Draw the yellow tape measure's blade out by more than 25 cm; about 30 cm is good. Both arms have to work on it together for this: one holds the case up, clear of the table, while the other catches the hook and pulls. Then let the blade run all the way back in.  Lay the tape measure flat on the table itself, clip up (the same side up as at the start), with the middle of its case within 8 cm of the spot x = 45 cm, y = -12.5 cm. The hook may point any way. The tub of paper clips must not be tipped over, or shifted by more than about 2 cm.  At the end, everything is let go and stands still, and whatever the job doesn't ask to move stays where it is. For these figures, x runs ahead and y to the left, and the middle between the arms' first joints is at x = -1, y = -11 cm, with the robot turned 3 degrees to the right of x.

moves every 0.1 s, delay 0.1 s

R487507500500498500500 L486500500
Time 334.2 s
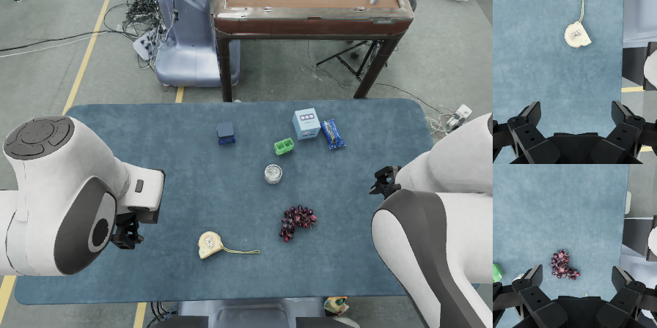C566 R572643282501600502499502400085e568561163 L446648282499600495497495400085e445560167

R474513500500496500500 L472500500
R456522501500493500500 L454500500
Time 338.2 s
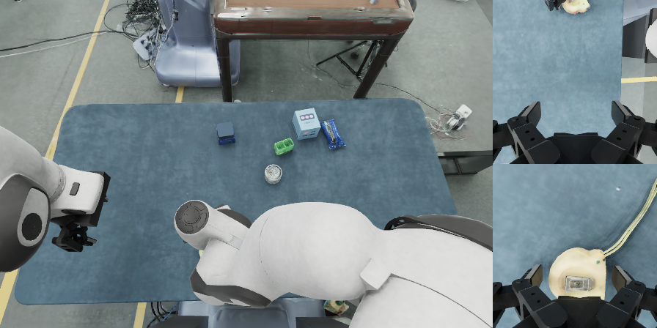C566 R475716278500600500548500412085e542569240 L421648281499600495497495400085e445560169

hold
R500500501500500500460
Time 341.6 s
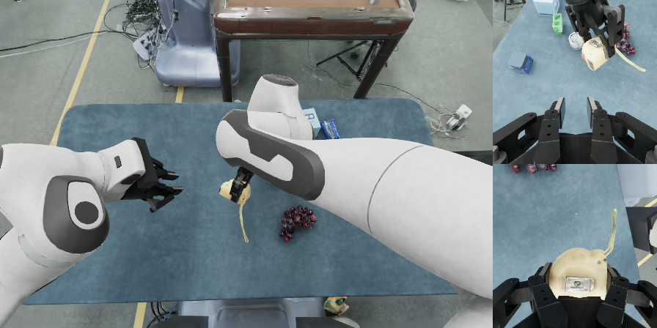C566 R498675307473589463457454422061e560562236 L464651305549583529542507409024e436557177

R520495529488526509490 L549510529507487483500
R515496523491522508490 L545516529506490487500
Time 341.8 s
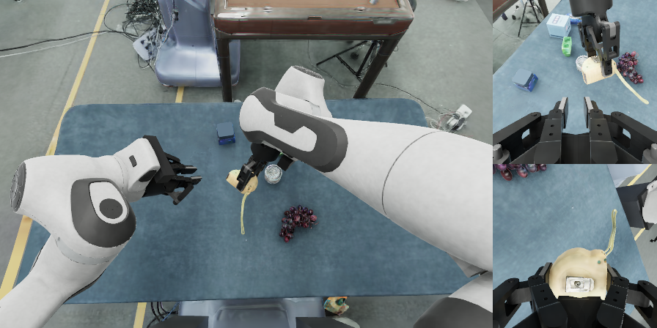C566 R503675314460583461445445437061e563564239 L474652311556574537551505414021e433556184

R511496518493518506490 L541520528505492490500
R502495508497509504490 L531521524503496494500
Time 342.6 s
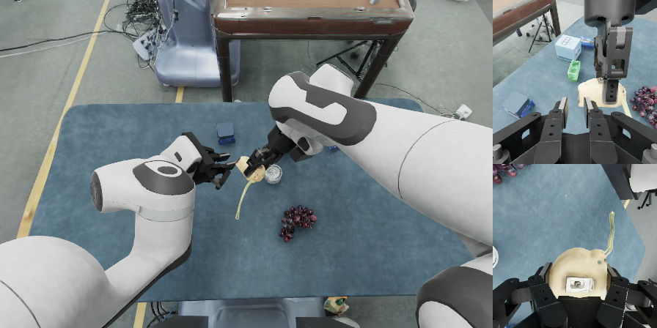C566 R507674320447577464438436454061e566565242 L491662323560565546559503419021e440553207

hold
hold
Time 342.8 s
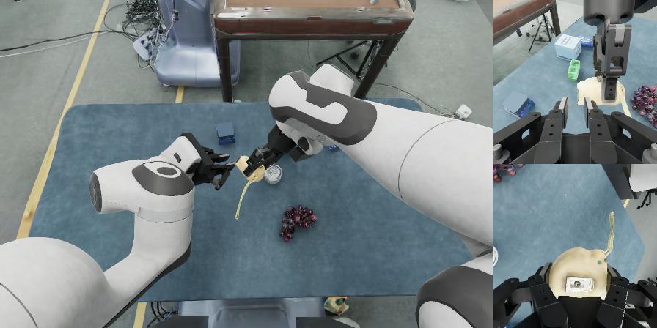C566 R507674320447577464438436454061e566565242 L491662323560565547559503419021e440553207

hold
hold
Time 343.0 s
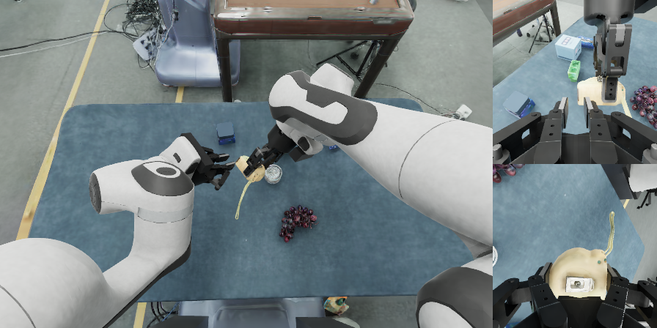C566 R507674320447577464438436454061e566565242 L491662323560565547559503419021e440553207

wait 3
L502501502
L504503503
L506505504
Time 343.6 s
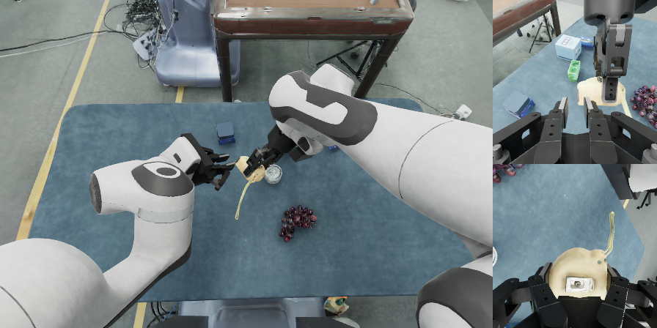C566 R507674320447577464438436454061e566565242 L491662323560565547559503419021e441553207

L505505504
L505504504
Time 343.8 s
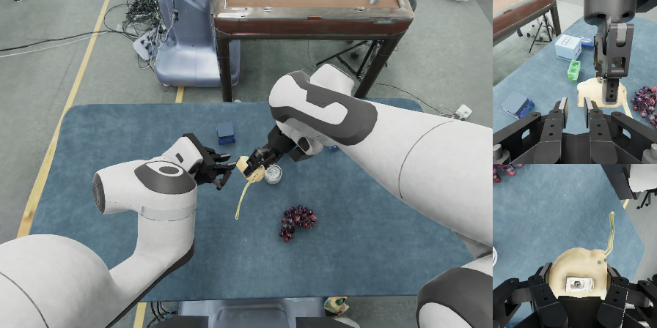C566 R507674320447577464438436454061e566565242 L492663324560565547559503419021e441553208

L505504504
L504505503
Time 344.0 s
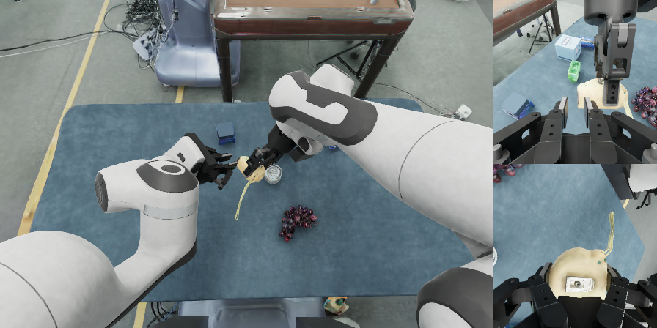C566 R507674320447577464438436454061e566565242 L493663324560565547559503419021e442553209

L504505504
L503503504
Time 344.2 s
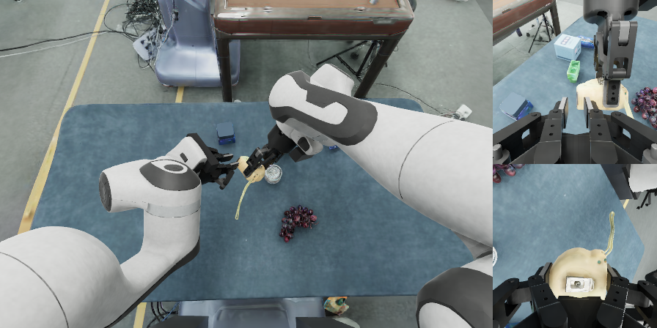C566 R507674320447577464438436454061e566565242 L493664325560565547559503419021e443553210

L504503504
L504504503
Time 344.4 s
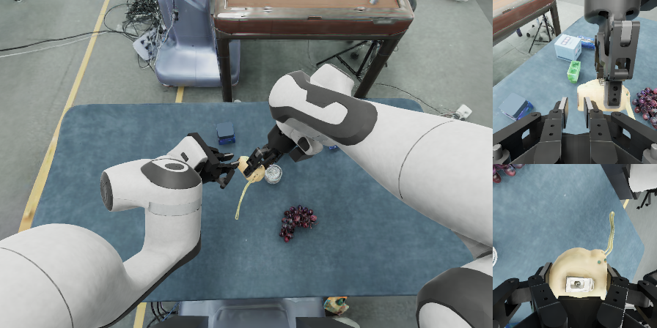C566 R507674320447577464438436454061e566565242 L494664325560565547559503419021e444553211

L503503503
L503503503
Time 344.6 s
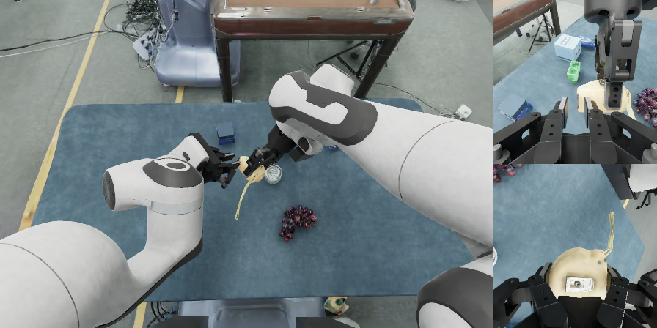C566 R507674320447577464438436454061e566565242 L494665325560565547559503419021e444553212

L503502503
L503503502
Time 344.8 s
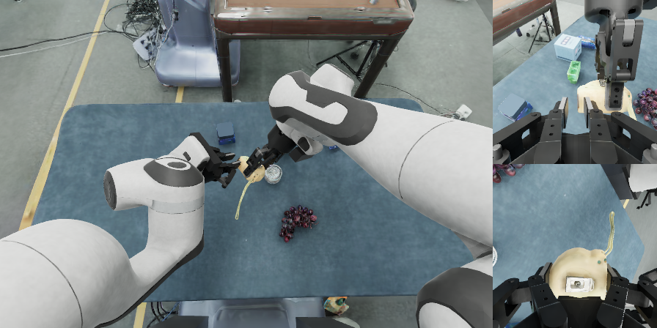C566 R507674320447577464438436454061e566565242 L495665326560565547559503419021e445553212

L502503502
L502503503
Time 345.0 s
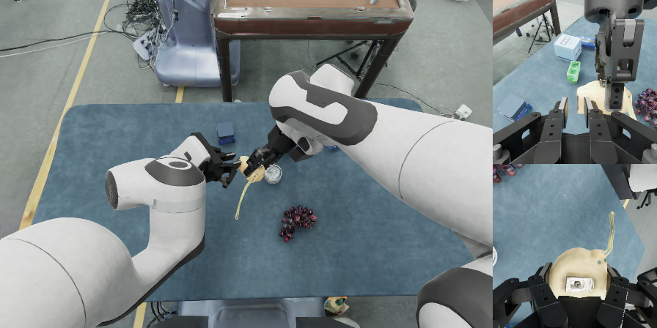C566 R507674320447577464438436454061e566565242 L495666326560565547559503419021e445553213

L500500500
L500500500
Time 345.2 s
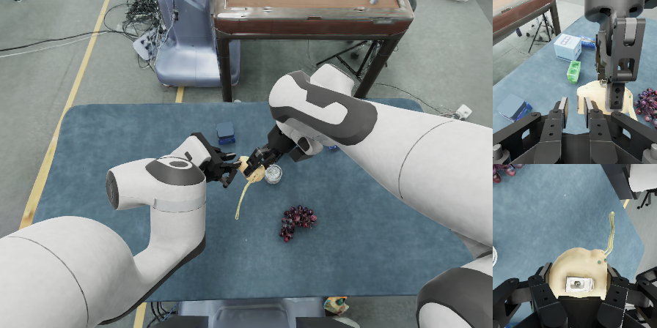C566 R507674320447577464438436454061e566565242 L495666326560565547559503419021e445554213

hold
hold
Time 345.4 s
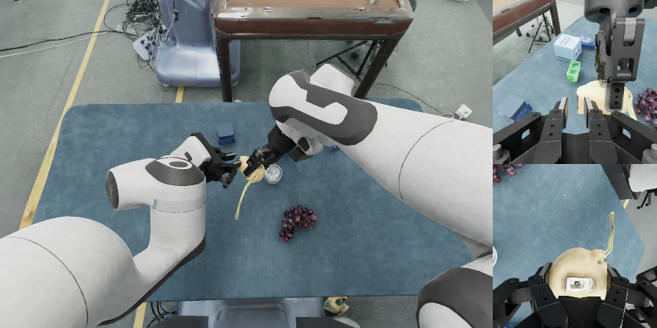C566 R507674320447577464438436454061e566565242 L495666326560565547559503419021e445554213

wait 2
L500499501
L500499501500500500479
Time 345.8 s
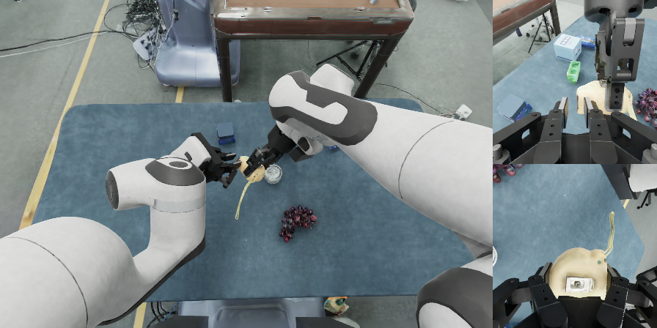C566 R507674320447577464438436454061e566565242 L495666326560565547559503419021e445554213

L500499501500500500479
L500500500500500500483
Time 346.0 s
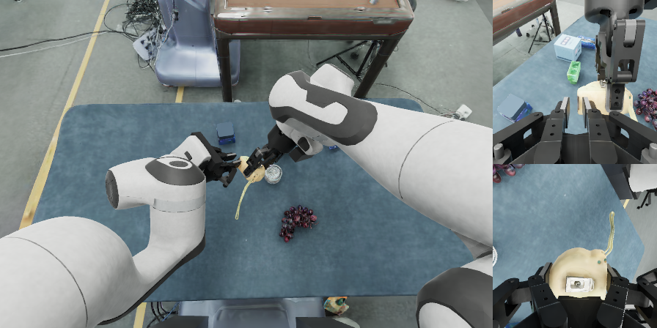C566 R507674320447577464438436454061e566565242 L495666326560565547559503419013e445554213

L500500500500500500492
hold
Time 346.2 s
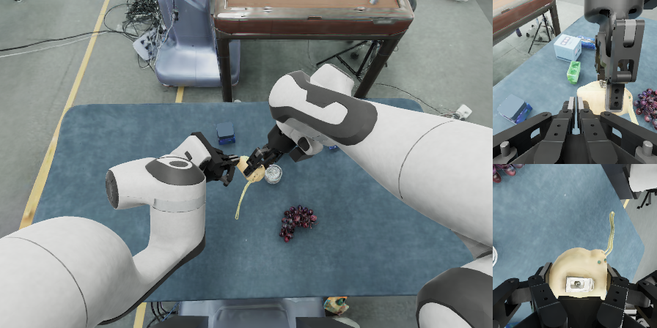C566 R507674320447577464438436454061e566565242 L495666326560565547559503419003e445554213

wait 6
L495500508
L489500516
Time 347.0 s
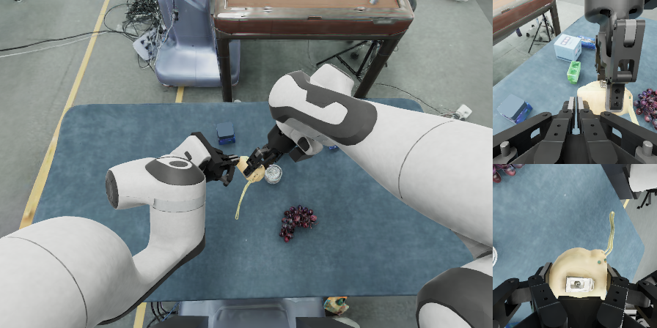C566 R507674320447577464438436454061e566565242 L495666326560565547559503419003e445554213

L482499527
L480499531
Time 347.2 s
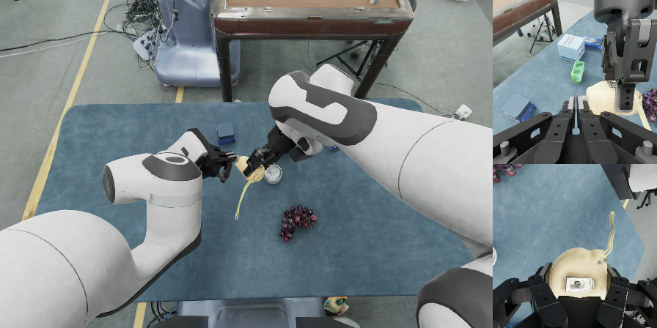C566 R507674320447577464438436454061e566565242 L491665331560565547559504420003e446554216

L476499536
L473499540
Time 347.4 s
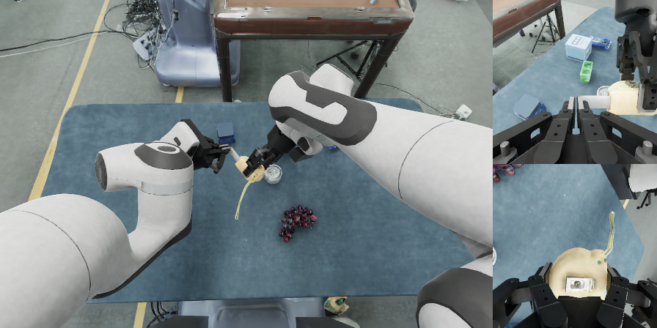C566 R507673320447577464438436454061e566565242 L488665336560565547559504420003e447555219

L471499544
L471499544
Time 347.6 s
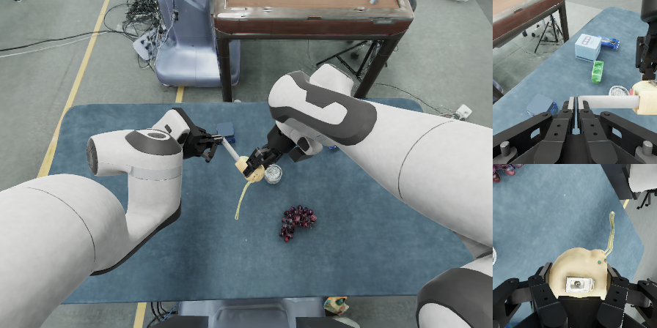C566 R507673320447577464439436454061e566565242 L482665344560565547559504420003e449556224

L472500543
L472500542
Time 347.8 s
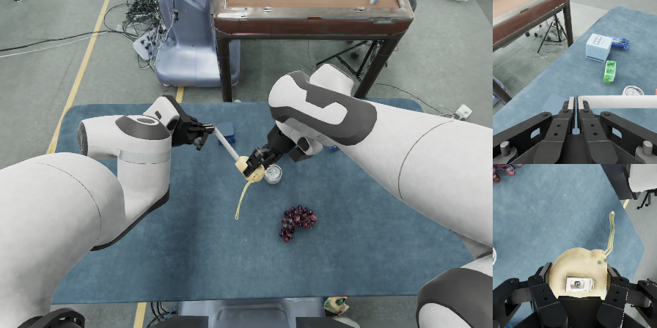C566 R507673320447577464439436454061e566565242 L476665353560565547559504420003e451558230

L471500542
L471499543
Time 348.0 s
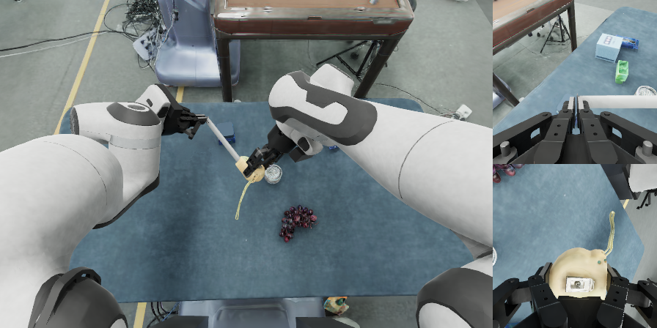C566 R507674320447577464439436454061e566565242 L470664361560565547559503420003e452561236

L471499543
L471499542
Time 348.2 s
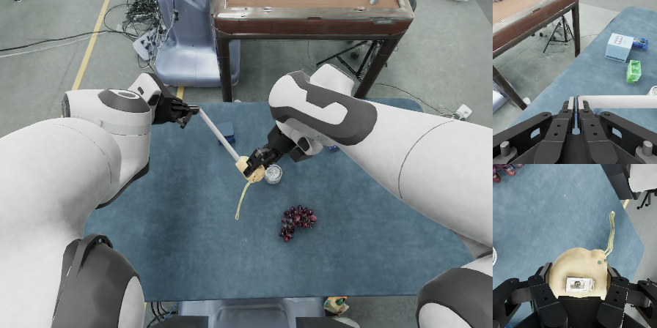C566 R507674320447577464439436454061e566565242 L464664370560565547559503420003e453564243

L475500536
L478500532
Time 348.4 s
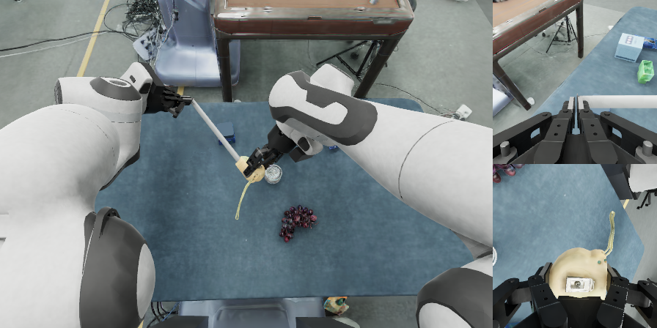C566 R507674320447577464439436454061e566565242 L457664379560565547559503420003e452569250

L483500524
L486500519
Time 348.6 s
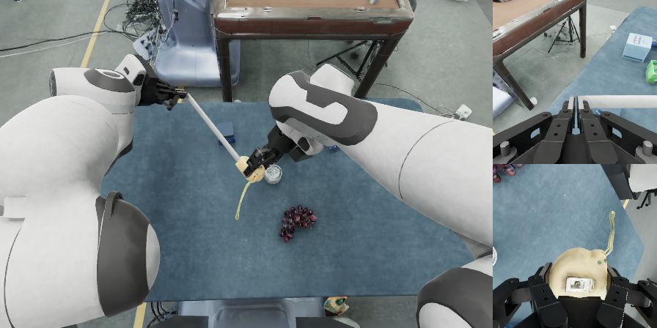C566 R507674320447577464439436454061e566565242 L454664383560565547559503420003e452572253

L492500509
L496500503
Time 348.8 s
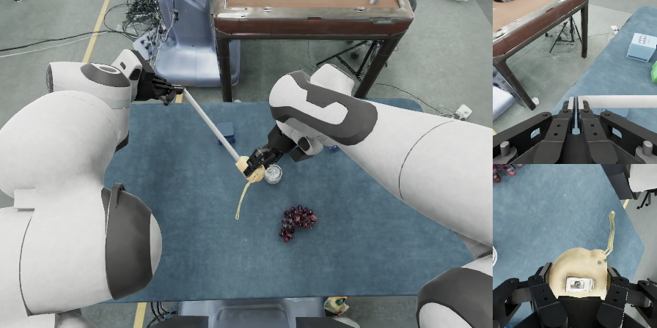C566 R507673320447577464439436454061e566565242 L451664387560565547559503420003e451574256

hold
hold
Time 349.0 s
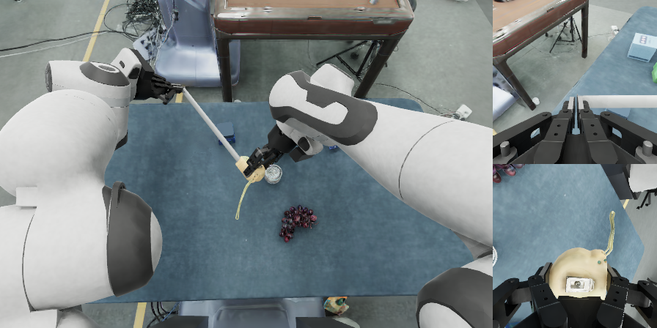C566 R507673320447577464439436454061e566565242 L451664387560565547559503419003e451574256

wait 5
L507501488
L515501477
L524501463
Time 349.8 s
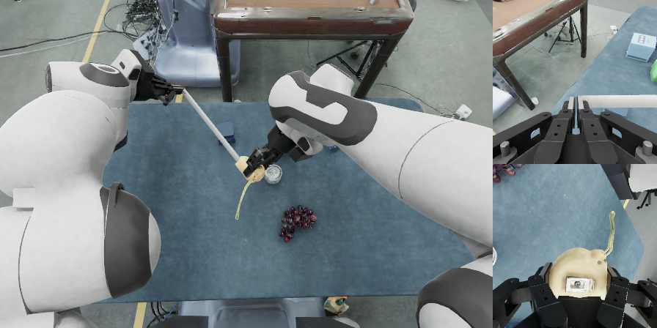C566 R507674320447577464439436454061e566565242 L453664384561565546559503419003e451573255

L527501459
L528501457
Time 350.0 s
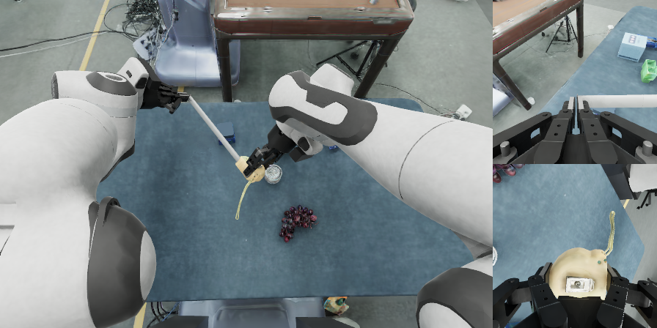C566 R507673320447577464438436454061e566565242 L458664377561565546559503419003e452568249

L527502457
L527501457
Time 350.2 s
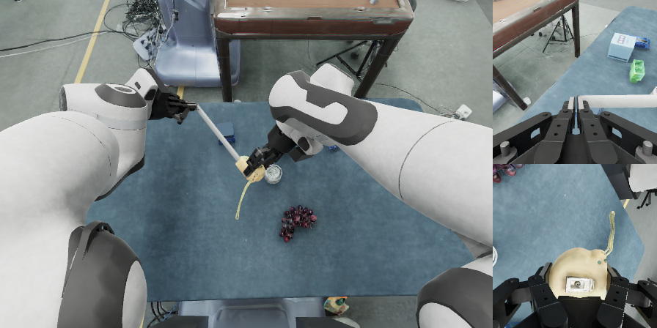C566 R507673320447577464438436454061e566565242 L465664369561565546559503419003e452564242

L527501457
L528501457
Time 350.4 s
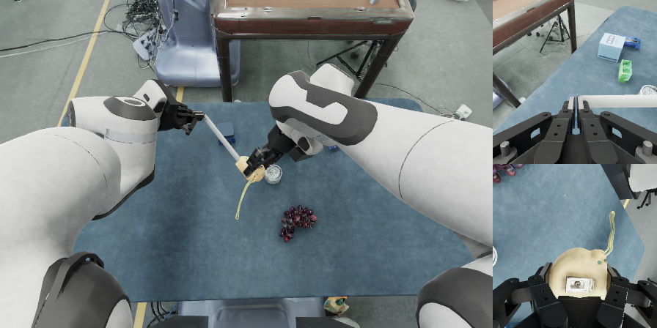C566 R507673320447577464438436454061e566565242 L471665360561565546559503419003e451561236

L528501457
L527501458
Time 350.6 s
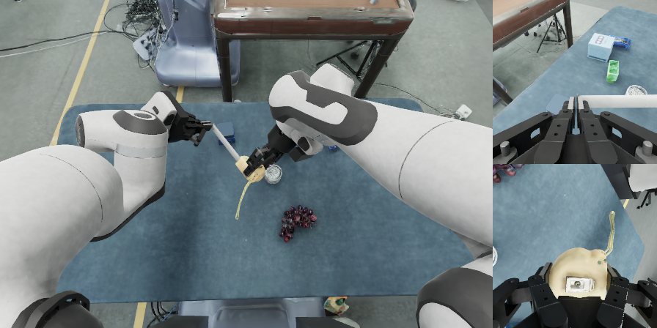C566 R507673320447577464438436454061e566565242 L477665352561565546559503419003e450558229

L527501458
L523501464
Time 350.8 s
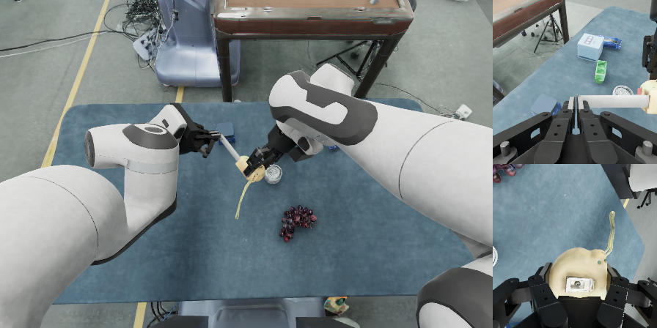C566 R507674320447577464438436454061e566565242 L483665343561565546559503419003e449556223

L520501469
L515500476
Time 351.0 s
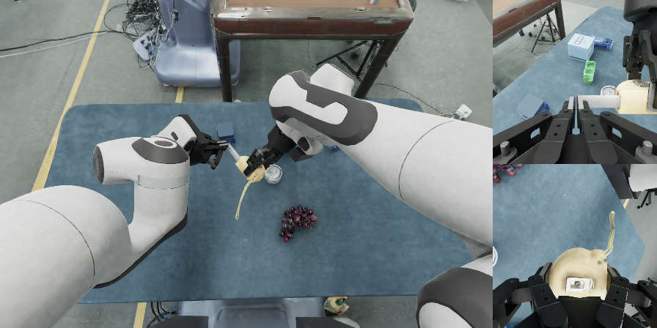C566 R507674320447577464438436454061e566565242 L488665336560565546559503419003e448555219

L514500478
L508500487
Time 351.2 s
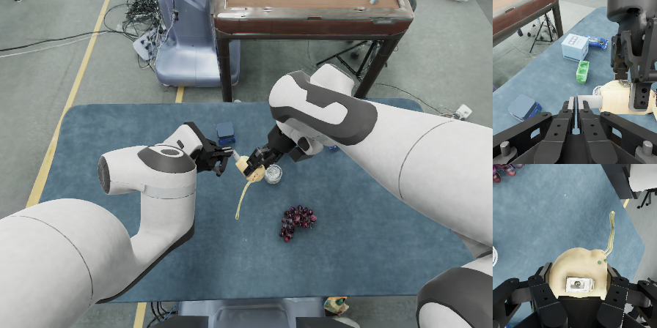C566 R507674320447577464438436454061e566565242 L491666332560565546559503419003e447554216

L502500496
hold
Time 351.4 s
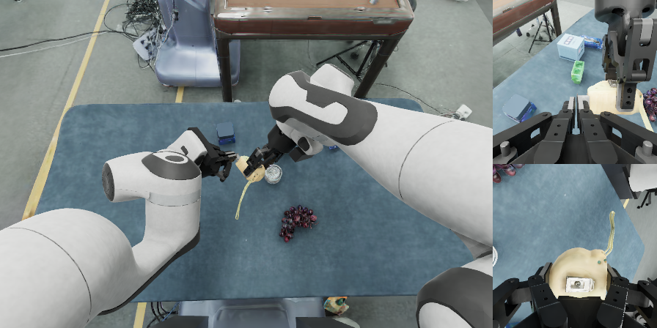C566 R507674320447577464438436454061e566565242 L493666329560565546559503419003e446554214

hold
hold
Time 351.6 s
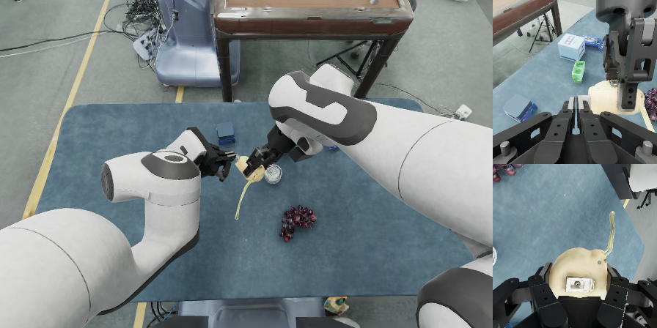C566 R507674320447577464438436454061e566565242 L493666329560565547559503419003e446554214

hold
L500500501500500499514
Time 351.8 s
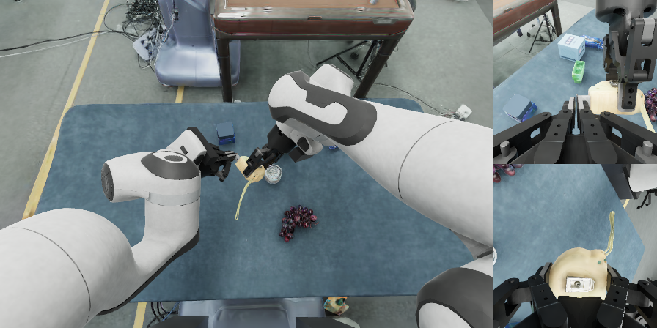C566 R507674320447577464438436454061e566565242 L493666329560565547559503419003e446554214

L501500500500500499514
L491491494500499500512
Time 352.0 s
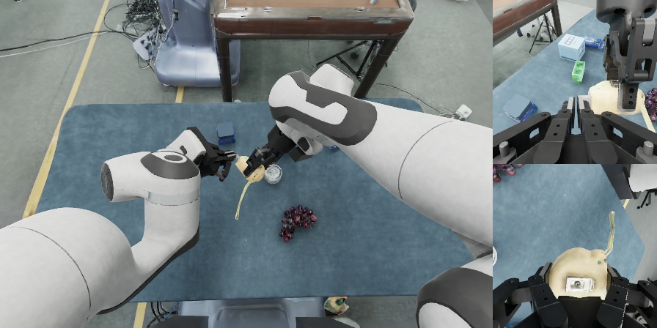C566 R507674320447577464438436454061e566565242 L492665330561564547559503419009e446554214

R498499500 L482484486
R497498500 L464481481
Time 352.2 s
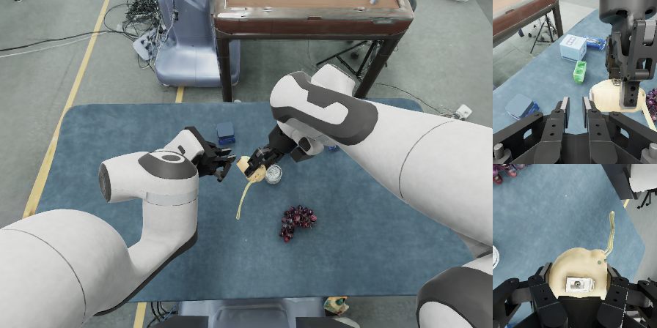C566 R507674320447577464438436454061e566565242 L490664329560565548560504420017e444554212

R498499500 L453487480
R500503497504500492490 L448497484498501499540
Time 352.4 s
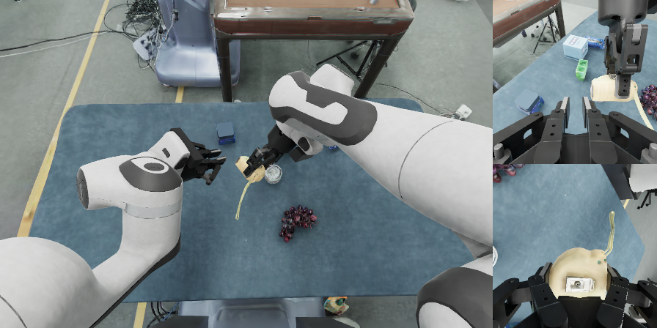C566 R507674320447577464438436454061e566565242 L479659324559564548560504420017e438553203

R500508493509500485490 L450499486498501499540
R497514487516500476490 L458501489499501500540
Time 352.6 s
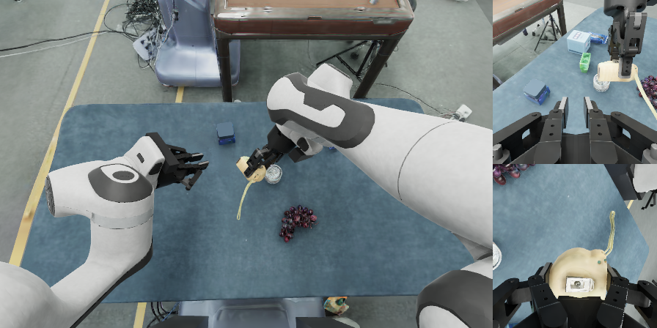C566 R508675320452581467435442452061e565564240 L471659322560564548560503420025e436553199

R497518483518500472490 L464501490499501500540
R500530484520500470490 L484501494499501500540
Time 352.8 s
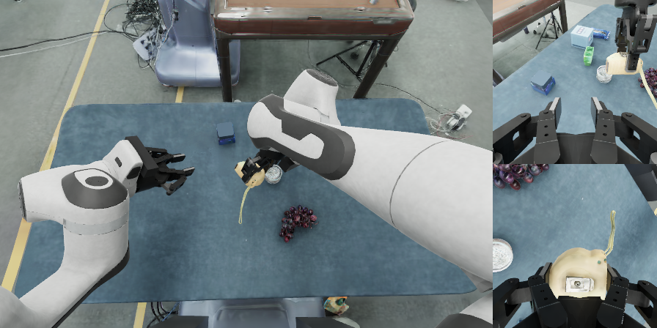C566 R507678316473594481424467444061e561560232 L461659319560564548560503420046e433554195

R501537486519500471490 L496501497499501500539
R503546492513501481490 L505500499500501500531
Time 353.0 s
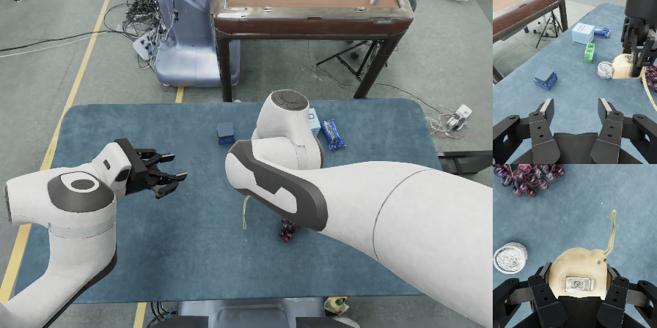C566 R506683313487599491421485441061e559559229 L459659319560564547560503420058e433554195

R503548498506501491490 L503500499500500500522
R504548506 L501500499500500500514
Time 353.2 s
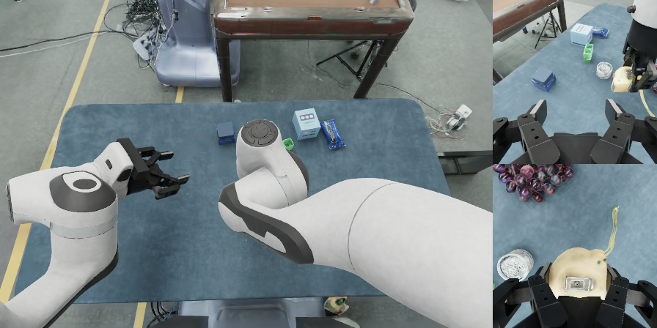C566 R506693310499600499419499441061e556561231 L460659319560564547559503419075e433554195

R502547505 L501501499500500500506
R496538501
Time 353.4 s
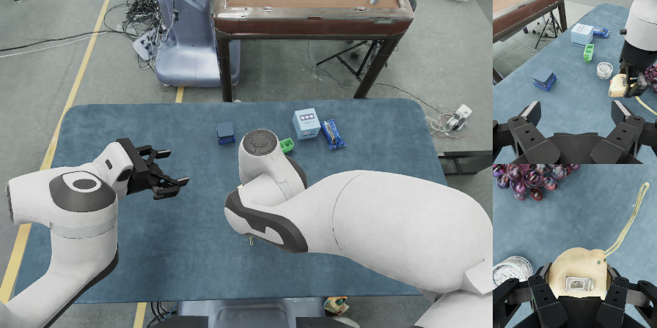C566 R508703312500600499419500441061e555564238 L460659319560564547559503420085e433554195

R497531501
R500521503
